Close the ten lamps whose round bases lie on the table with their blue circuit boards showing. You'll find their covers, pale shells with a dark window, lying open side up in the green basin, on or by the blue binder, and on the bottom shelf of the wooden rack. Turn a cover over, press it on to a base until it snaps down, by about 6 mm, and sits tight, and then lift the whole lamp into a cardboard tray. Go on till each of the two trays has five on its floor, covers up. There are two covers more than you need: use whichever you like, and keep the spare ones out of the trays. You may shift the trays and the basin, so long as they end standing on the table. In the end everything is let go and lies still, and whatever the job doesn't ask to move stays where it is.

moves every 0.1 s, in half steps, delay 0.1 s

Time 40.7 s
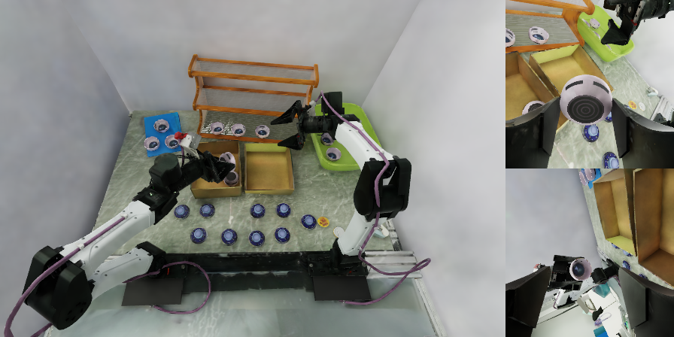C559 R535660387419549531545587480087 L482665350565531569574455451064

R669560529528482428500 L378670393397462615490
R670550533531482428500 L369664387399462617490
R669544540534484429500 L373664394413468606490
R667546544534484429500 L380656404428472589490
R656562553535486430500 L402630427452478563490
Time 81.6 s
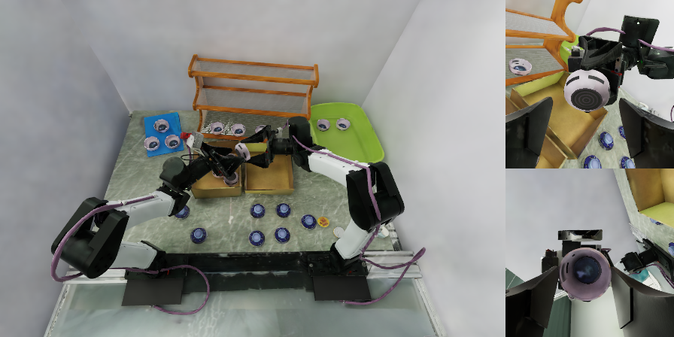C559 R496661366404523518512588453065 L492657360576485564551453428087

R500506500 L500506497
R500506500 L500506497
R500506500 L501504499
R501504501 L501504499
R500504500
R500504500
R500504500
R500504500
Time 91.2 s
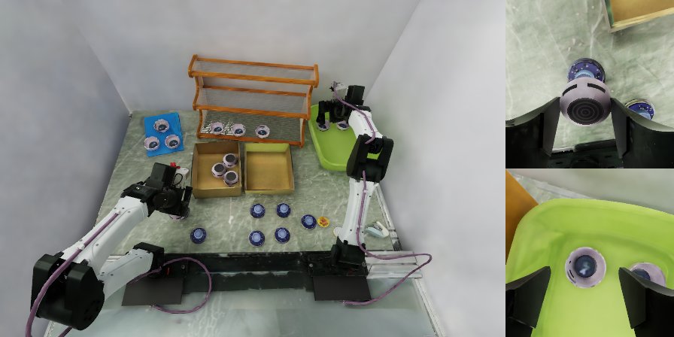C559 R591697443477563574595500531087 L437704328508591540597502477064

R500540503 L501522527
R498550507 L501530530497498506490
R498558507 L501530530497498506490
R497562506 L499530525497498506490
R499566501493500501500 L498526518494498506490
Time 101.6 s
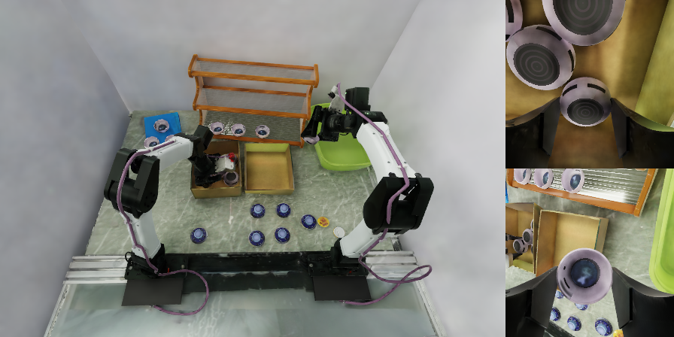C559 R557664387453568556587545518064 L459713364530595504507502400064

R500512503
R500510503
R501504504
hold
R500496503
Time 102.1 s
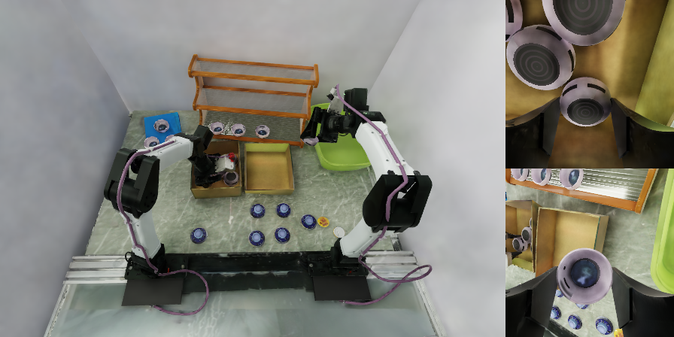C559 R557666387453570554587546517064 L459713364530595504507502400064

R500496503
R501496501
R501496501
R501496501
R501496501
R500496503
R501496501
R501496501
R501496501
R501496501
R501496501
R500496503
R500496503
R501496501 L500502500
R501496501 L500504500499500501490
R501496501 L500508500
R500496503 L500512500496500501490
R490496498499502504490 L499514501496500501514
R482496495494502508490 L499514501496500501510
R455494485485504520490 L501500501500500500509
R430492476477504531490 L501488501
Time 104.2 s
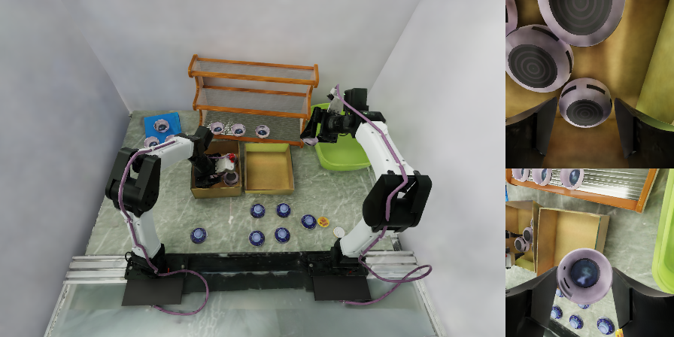C559 R556666387452569554586548515064 L459714363530595502507500400074

R402492464467506543490 L503458503510500496500
R385492455458508552490 L501428504517498495500
R379494452454510556490 L508390503524494482500
R377500449451512558490 L513366499527490471500
R378506448448512561490 L526368489521480449500
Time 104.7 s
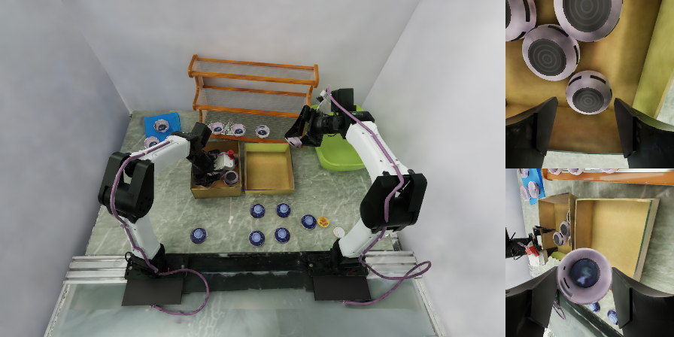C559 R536663381435563543570572502064 L460702364535593513509511401074

R378502448448512561490 L540382481511472431500
R378488451451512561490 L551400476500464411513
R379478455455512563490 L567404480498460397513
R379472455458514563490 L578398486498458385510
R383466457458514563490 L584386492501458380500
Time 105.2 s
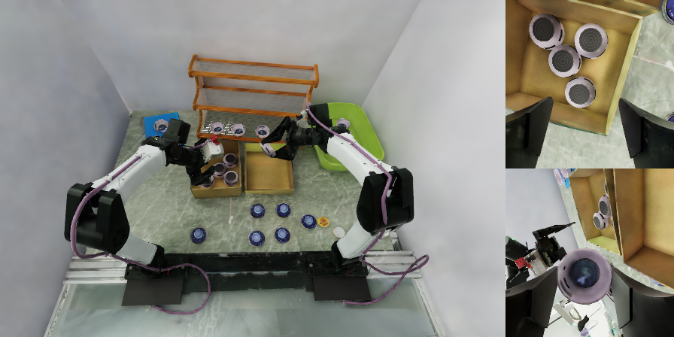C559 R511667371417548528539587469064 L467685357570565530540500408087

R397462465465514556490 L585372499505458376500
R414458474471512550490 L582358504508458376500
R444460488481510538490 L579350510512458377500
R466472494488508528490 L579342510514456376500
R486484497493506518490 L580350509514460387500
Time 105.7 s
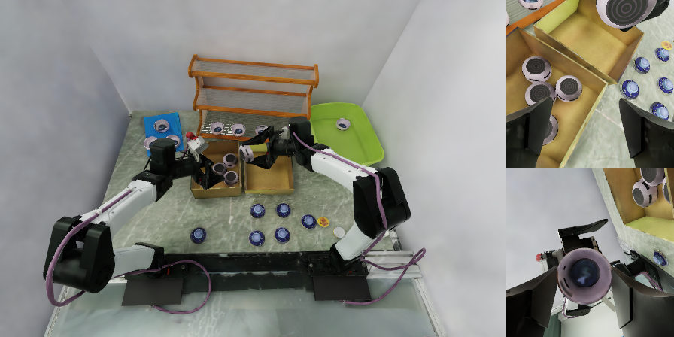C559 R497662366409531527517588455064 L477676355584527548554472421087

R496500496494504508490 L578356514516460396500
R497508491496502504490 L563368525519466416500
R497512491 L547392535517472437500
R499514490 L520416539516478456500
R499516490 L505434531515482472500
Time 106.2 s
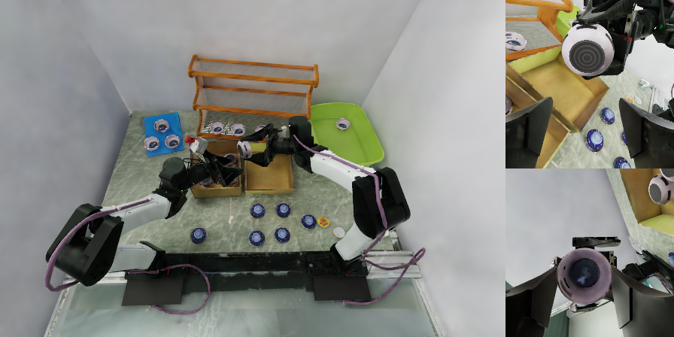C559 R497661367408527528512588454064 L492664356580495559550452428087

R499516490 L498444524515486480500
R499508493 L498452518514490486500
R499500499 L498458516514492489500
L500462514513494490500
R501498501 L500464511511494492500
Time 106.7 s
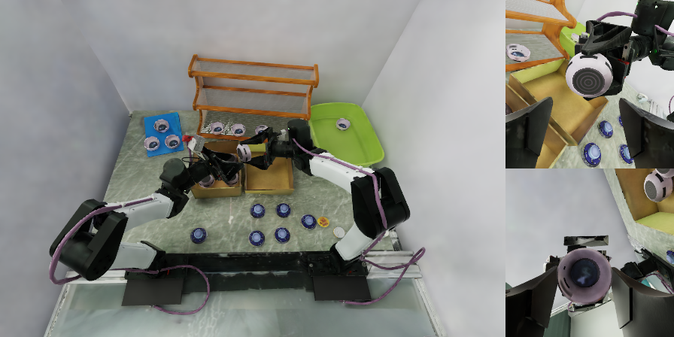C559 R496662366408528527512587453064 L491662358578491562551452429087

L500464511511494492500
L501466510510496493500
L500470508510498493500
L501480507507498496500
L500492503
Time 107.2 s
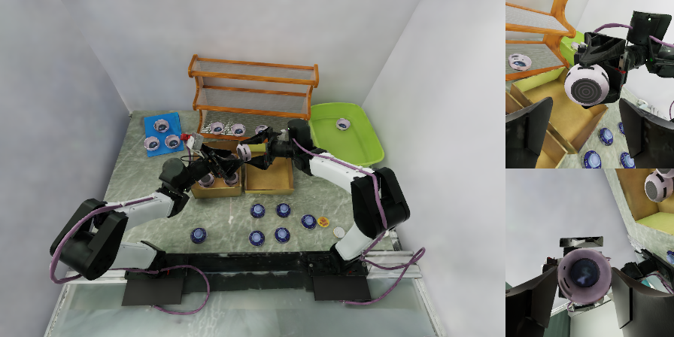C559 R496662366408528527512587453064 L491658360576485563551454428087

hold
hold
hold
hold
hold
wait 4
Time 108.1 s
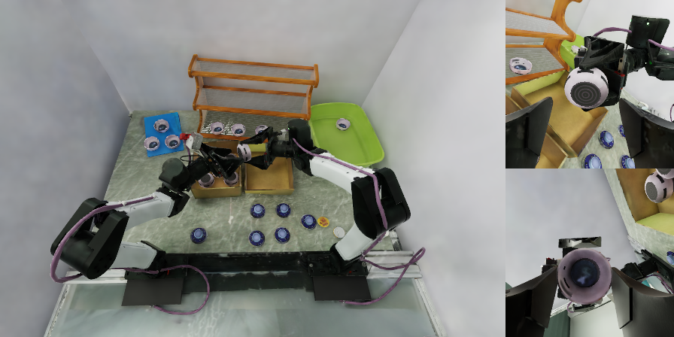C559 R497662366408528528512587453064 L491658360576485563551454428087

hold
L506504503500502500500
L511504506500504497500
L521506513501506496500
L531508518503506494500
L532502516504506493500
L529494513507504493500
L520488509507502493500
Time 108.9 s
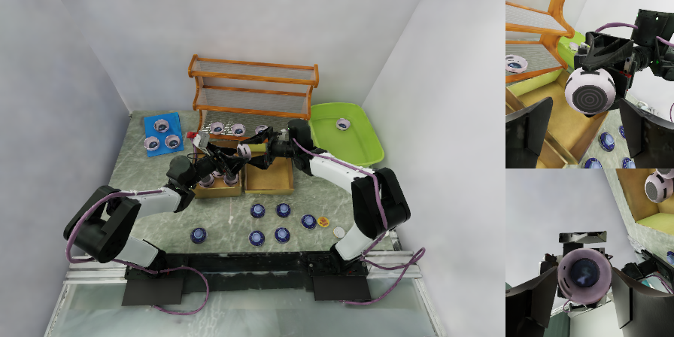C559 R497662366408528528512587453064 L497661363578485561548452427087

L510486507506500494500
L504488504504498496500
L500492503504498496500
L500494503
L497496503
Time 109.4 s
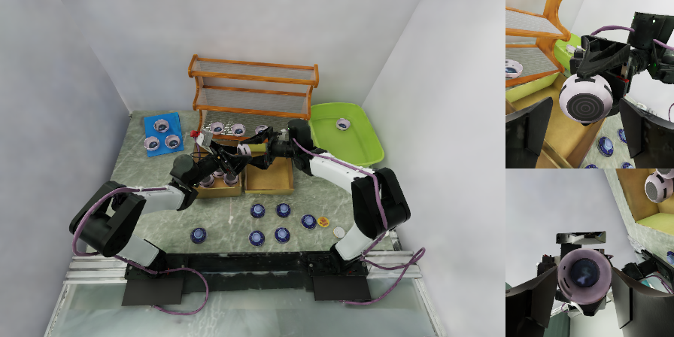C559 R497662366408528528512587453064 L498659363578483560547453426087

L497498503
hold
hold
hold
hold
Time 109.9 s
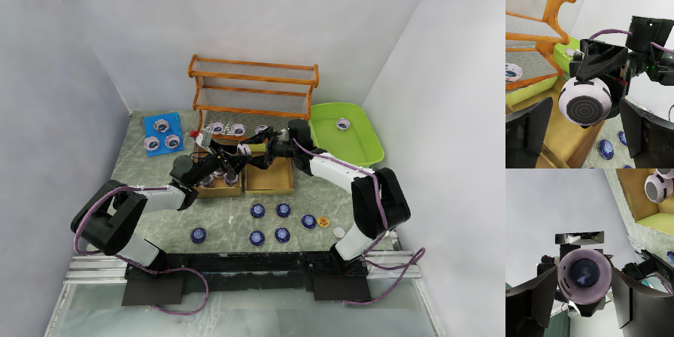C559 R497662366408528528512587453064 L498658364577481560547453425087

L499504501
L500506500
L500506500
L500506500499500501463
L499504499499500501463
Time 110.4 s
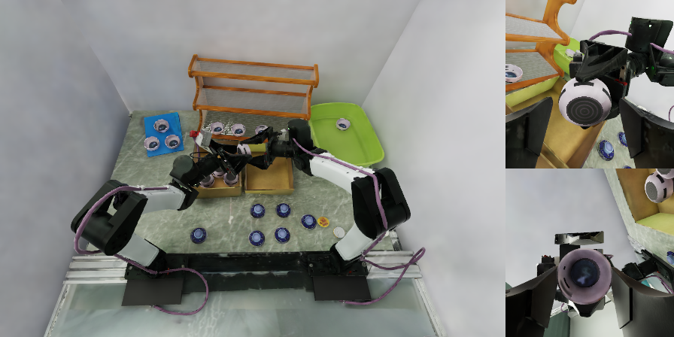C559 R497662366408528528512587453064 L498659364577481560547453425077

L499504499499500501473
L499502499500500500486
L500502497500500500486
L501502499500500500486
R501500501500500500525
R501500501499500499525
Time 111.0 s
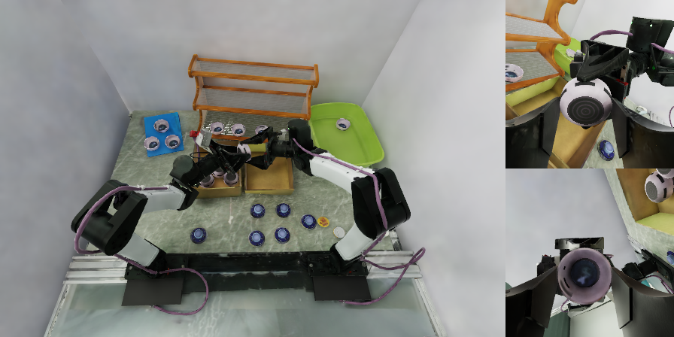C559 R497662366408528528512587453066 L498659364577481561547453425064

R511500506500500500521 L489502494
R520502509 L479502487499500501490
R538500508514494492500 L458510462495502515490
R558502505526486486500 L442508439494504525490
R571500490549476473500 L424524409486508549490
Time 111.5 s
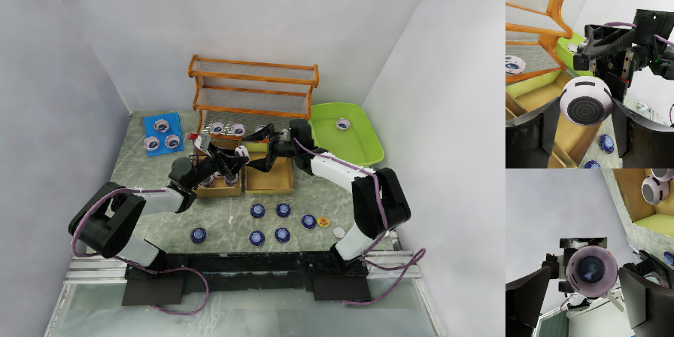C559 R500664367409530528516588455087 L493661360577486562550452428064

R574490476569464465500 L420552385480512572490
R572480459587454458500 L419600367466516594490
R572480451596446452500 L414644355453516609490
R576490446599444450500 L404668345442516622490
R579498446597444445500 L389660327442516630490
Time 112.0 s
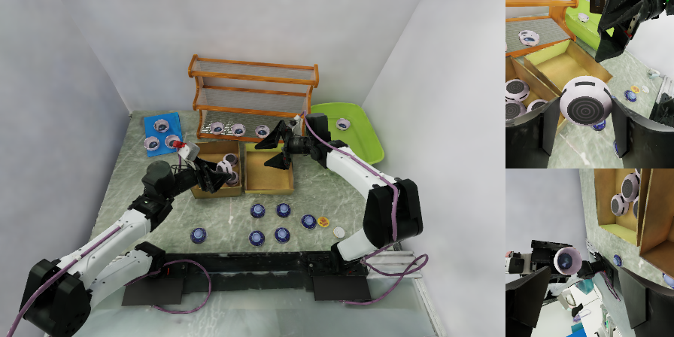C559 R514662362413541526543590504087 L481665343578519559562467429064

R580504448596446444500 L374648308445518633490
R580504451597446443500 L365644296446520638490
R583502456600448443500 L364652315451516628490
R584502461600450443500 L364654345458512615490
R580508468594454445500 L386636402473502584490
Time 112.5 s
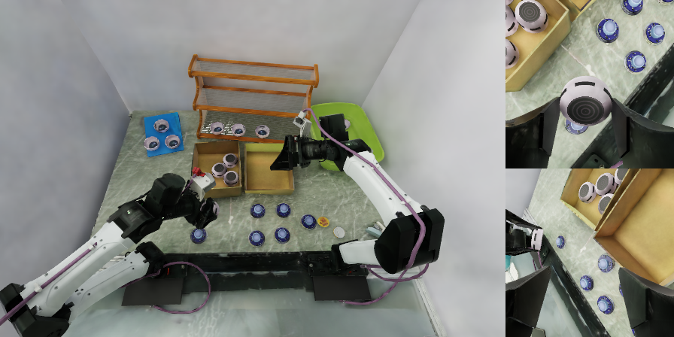C559 R529659351420553530556545569087 L465689311552577537565493424064

R571520470585458447500 L413618450485496556490
R553534480562466455500 L442586478492492532490
R538538491545474463500 L469554491495494515490
R524532502526484475500 L489524500500496506490
R515528505514490483500 L497512503
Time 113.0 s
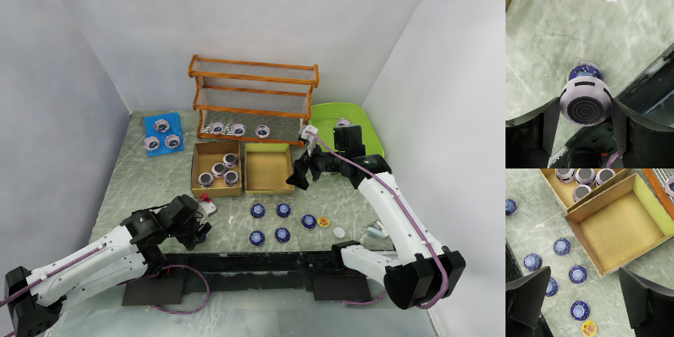C559 R536661347427557537547504588087 L456703306535588533567502426064

R507518504506494492500 L499506501
R504514504501496496500 L497506500
R503510503 L497504497
R501510501 L497504497
R501508501 L497504497
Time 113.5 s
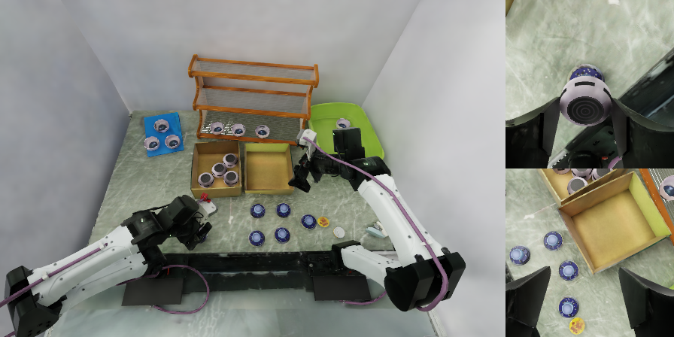C559 R537662347428558537545499589087 L456703307535587534567502426064

R501508501 L497504497
R501506501 L497504497
R501506501 L497502497
hold
hold
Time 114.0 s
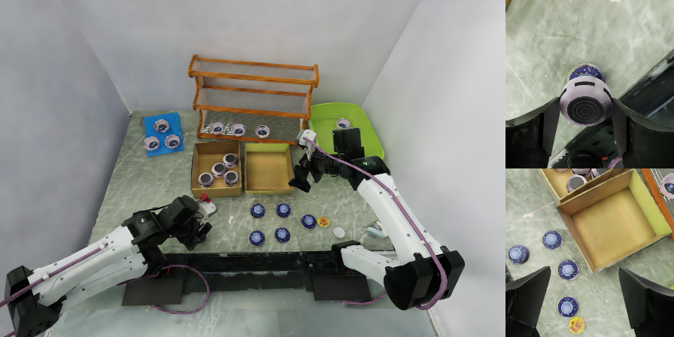C559 R537663347428559537546500589087 L456703307535587534567502426064

hold
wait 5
L501504501
L503508503
L508516509497498506490
L514526517494498508490
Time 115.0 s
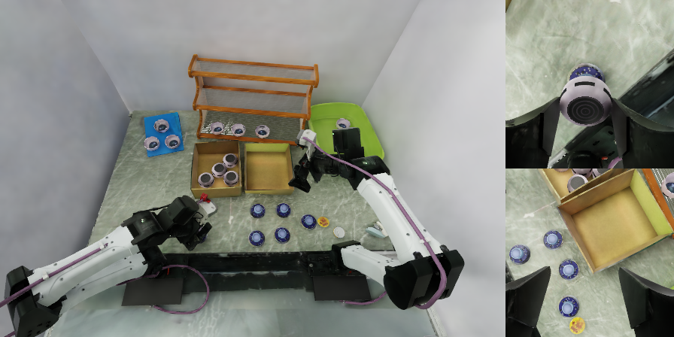C559 R537663347428559536545501589087 L456705307533589533567502426064

L517532520493498510490
L519532523494498508490
L517526520497498506490
L512524516497498506490
L508522511497498506490
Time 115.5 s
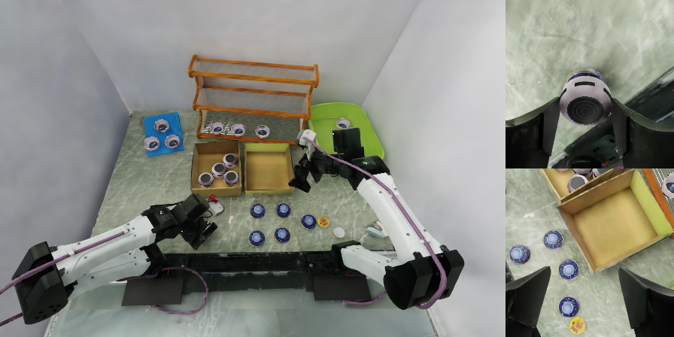C559 R537663347428559536545501589087 L457711308525593526567503426064

L504522507496498507490
L499524501493498507490
L496522499493498507490
L490522493491498508490
L488524487490500507490
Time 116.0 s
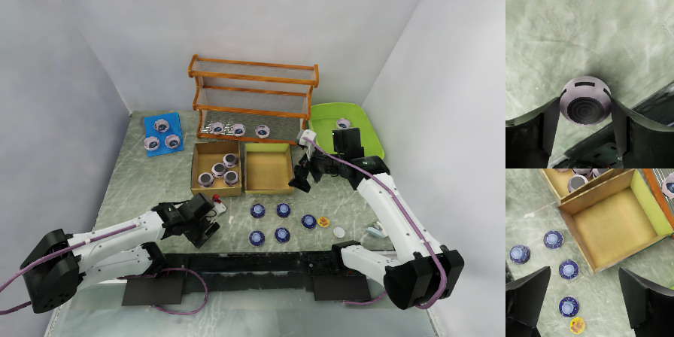C559 R537663347428559536545501589087 L457714308521595524568504426064

L483526486490500507490
L479528481489500508490
L479528481489500508490
L479528481489500508490
L479528481489500508490
L479528481489500508490
L479528481489500508490
L479528481489500508490
L479528481490500510490
L479528481490500510490
L483518486494500506490
L486510488497500503490
L493480501504502493490
L497454514512506486490
L499416545517514483490
L504390574520524483490
L509372608516536490490
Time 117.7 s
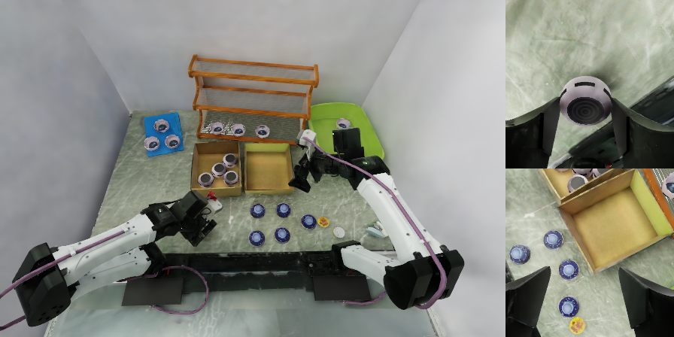C559 R537663347428559536545501589087 L455705313527591531568505427064

L512372622511546497490
L510392629506554506490
L510410629505560509490
L509442633504562507490
L509460642507560504490
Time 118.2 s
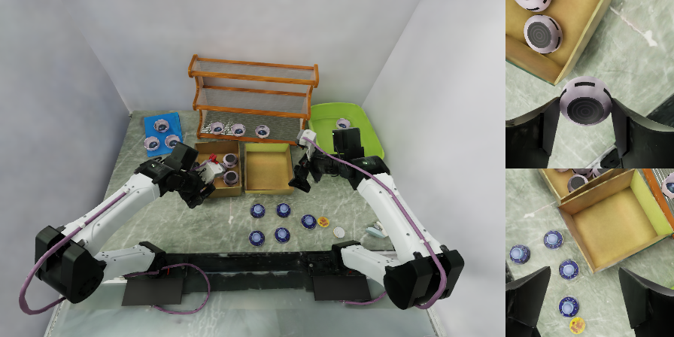C559 R537663347428559536545501589087 L456685344531590529549511414064

L510490654507560504490
L511508659508558503490
L512512657510556502490
L512510654511554500490
L512502628510546499490
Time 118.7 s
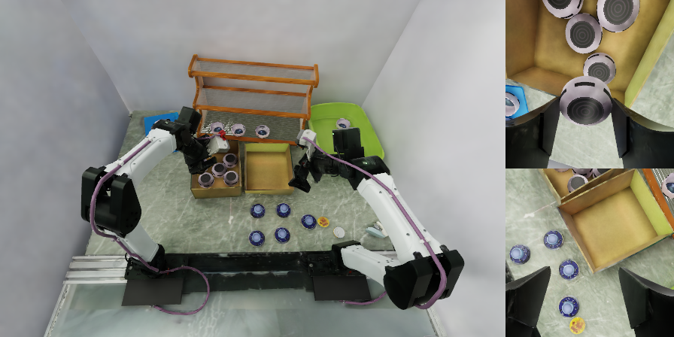C559 R537663347428559536545501589087 L457689376533592523523515404064

L511500601507540496490
L507496557503530494490
L506492530502522493490
L505490511500514494490
L507488504499510493490
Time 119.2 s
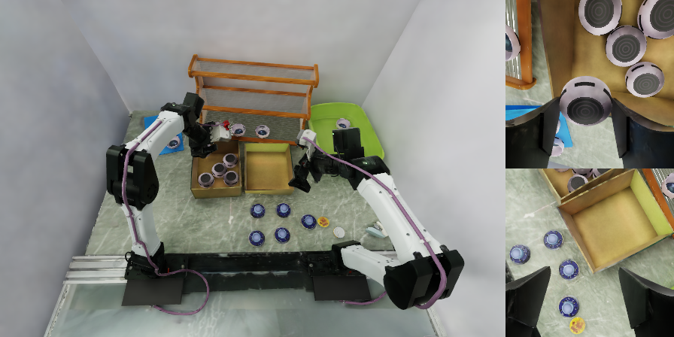C559 R537663347428559536545501589087 L457690386534592520511518402064

L506490506500508492490
L507492504500506492490
L507492504500506492490
L506492503499506493490
L504494504499504493490
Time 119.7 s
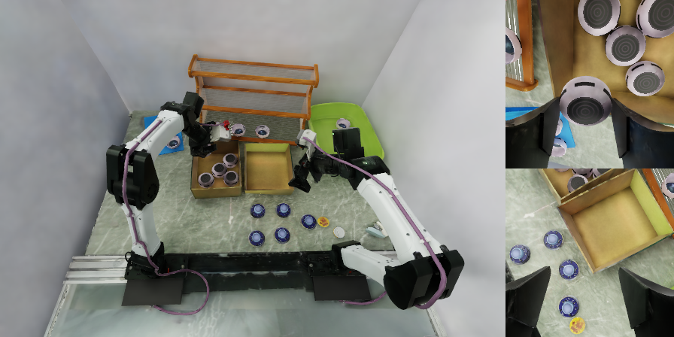C559 R537663347428559536545501589087 L457690386536591520509518402064

L503494503
hold
hold
hold
hold
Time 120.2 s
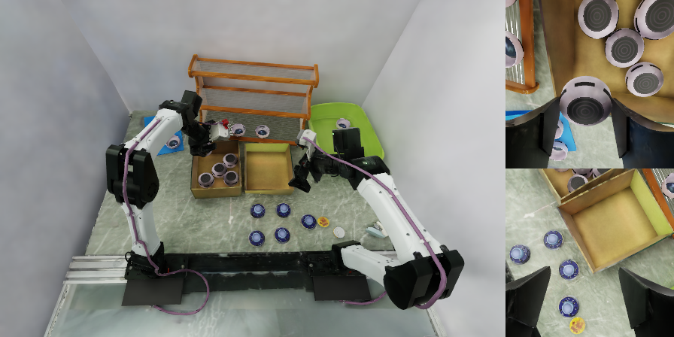C559 R537663347428559536545501589087 L458689386539590519508517402064

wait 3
L500510500
L500518500497500503490
L500544500490500504490
L500570500484500507490
L497592500480500508490
L497598500481500510490
L496582501486500508490
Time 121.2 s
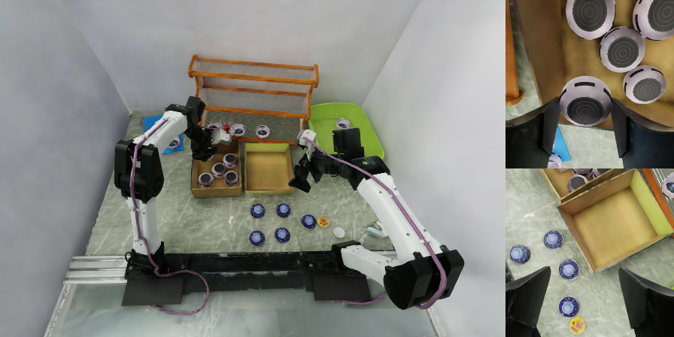C559 R537663347428559536545501589087 L457704385536593507508504400064

L497568506491500508490
L496546507496500507490
L497534508500500506490
L494520508
L496514510503500506490
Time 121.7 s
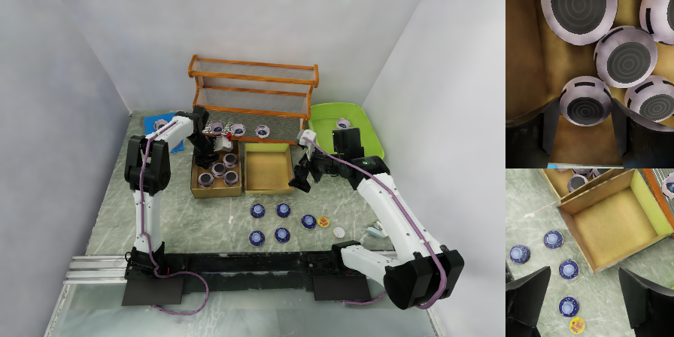C559 R537663347428559536545501589087 L457712385535594502508499400064

L494510506503500506490
L494512503501500507490
L494508503503500506490
L494506503503500506490
L493506504
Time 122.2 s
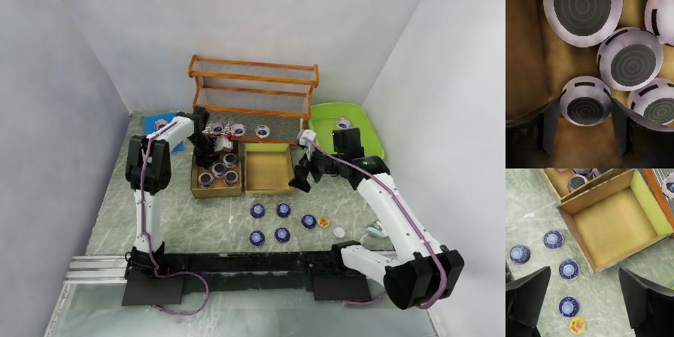C559 R537663347428559536545501589087 L457713386535594502508500400064

L493506501
L494506500
L496506499
L496504499
L496504496
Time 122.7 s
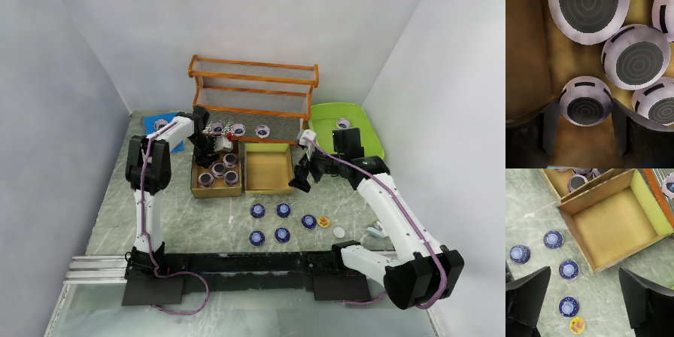C559 R537663347428559536545501589087 L456713387532595504508502400064

L497504494
L500504494
L500504494
L500502494
L499502496
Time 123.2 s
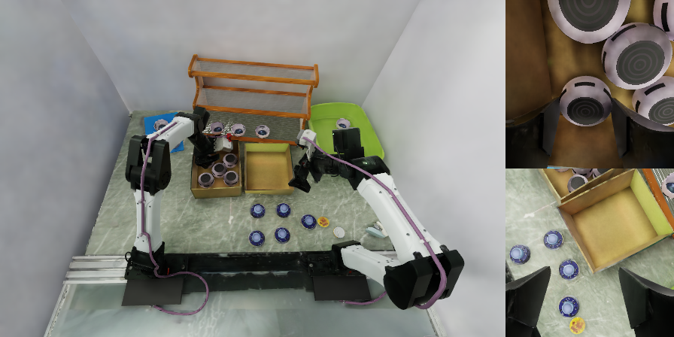C559 R537663347428559536545501589087 L456713386532595504508501400064

L500502497
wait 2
L501502499
L501504499
L500508500497500500490
L500512500
L500512500497500500514
L503512500497500500510
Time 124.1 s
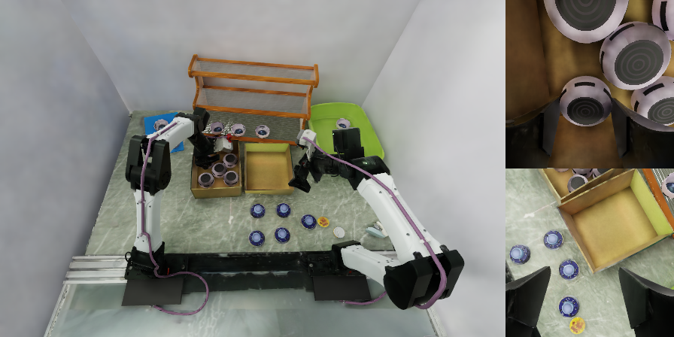C559 R537663347428559536545501589087 L456714386532595503508500400070

L503504500499500499509
L503490503501500499500
L501458504509500497500
L504430504514500495500
L496390510521490493500
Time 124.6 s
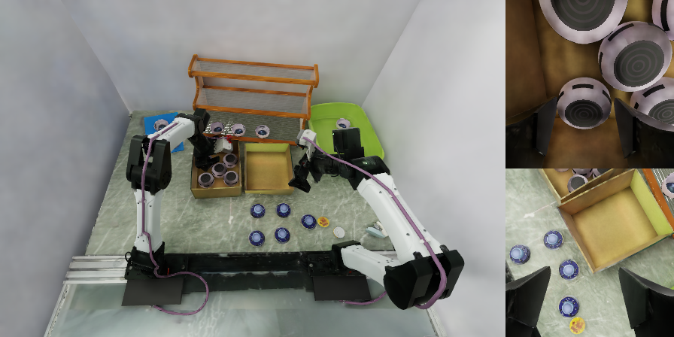C559 R537663347428559536545501589087 L456714386532595502508500400074

L488352514530480491500
L471338525533454485513
L451346530531432481513
L424384542526408478510
L410416553523392475500
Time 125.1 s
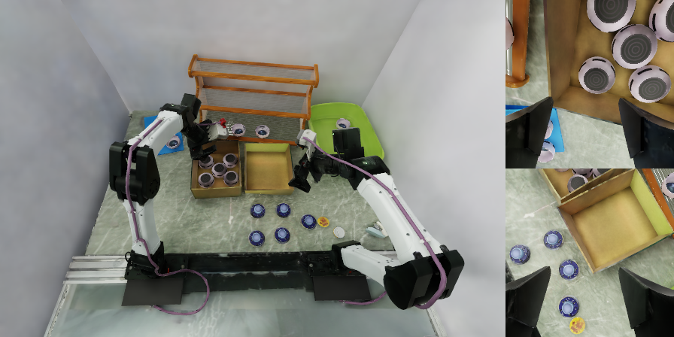C559 R537663347428559536545501589087 L451691389535590526531515406087

L401450565522384474500
L395464573526380472500
L395478581529378472500
L394484586534378472500
L399494586539378474500
